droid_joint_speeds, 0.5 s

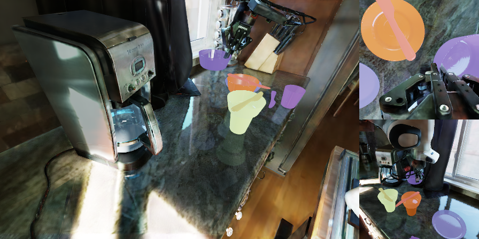R joints -1 -2 -14 -120 19 123 5, 562 -89 213, 16 25 -95, 49 82 30, 2. Camera 256 535 420, 52 -60 -61, -75 -66 1

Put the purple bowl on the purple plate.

[-0.28, 0.32, -0.23, 0.36, 0.13, -0.21, -0.52, 1.00]
